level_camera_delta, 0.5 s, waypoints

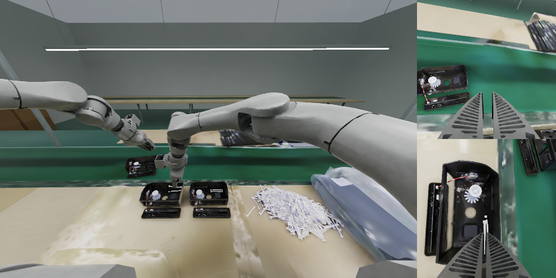R -183 528 467, -20 97 14, 0 -14 99, 3. L -333 368 596, 15 81 57, 98 -17 -3, 19. Base. Camera 595, 0 46 89, 100 0 0

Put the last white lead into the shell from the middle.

R494526503500500500497 L500500500500500500501 B500500500
